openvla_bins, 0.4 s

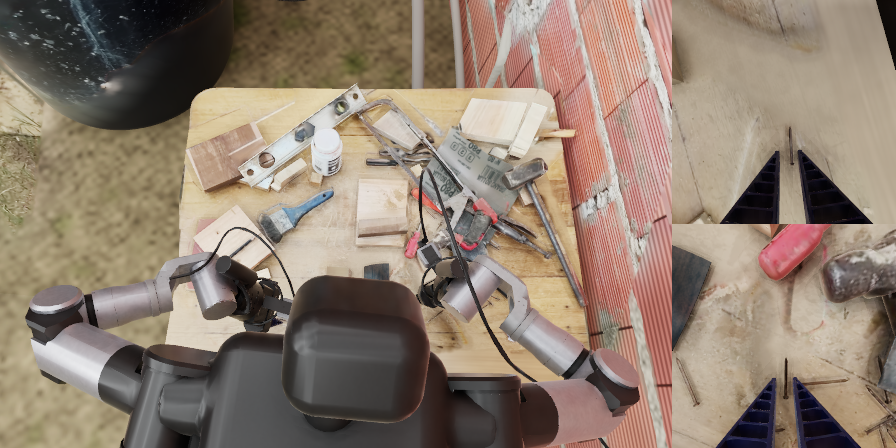R 232 153 1297, -14 7 99, 88 -45 16, 17. L -127 218 1272, 44 38 82, -26 92 -29, 19. Camera 1302, 1 -30 -95

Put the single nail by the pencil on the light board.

127 128 133 128 127 123 0 130 130 132 129 128 126 0
